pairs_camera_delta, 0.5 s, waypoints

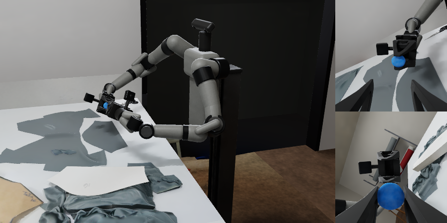R -295 -28 1880, 19 11 -98, -36 93 3, 32. L -245 -18 1777, -46 -32 83, 77 34 55, 49. Base. Camera 806, 0 -94 -34

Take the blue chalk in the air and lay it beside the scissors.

R: position x=-76 y=-18 z=+172 rotation rx=+33.8 ry=-5.0 rz=+3.5 grip=-5 | L: position x=+52 y=+31 z=-73 rotation rx=-11.8 ry=-5.8 rz=-0.4 grip=+1 | base forward=+0 left=+0 turn_left=+0.0
